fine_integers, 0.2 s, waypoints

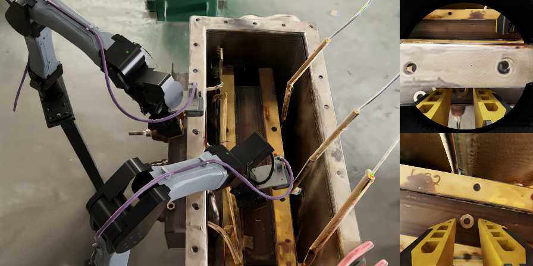R 412 -226 735, 44 -10 -89, -21 -98 1, 33. L 289 -19 828, 44 -18 -88, -38 -93 0, 32. Camera 127 -543 1702, 19 47 -86, 93 -38 0
41164,-22638,73534,29907,-3095,7041,3262,28863,-1871,82811,28980,-5683,7391,3237

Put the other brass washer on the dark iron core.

41093,-22615,73928,29899,-3120,7045,3266,28495,-1660,82779,29089,-5816,7149,0
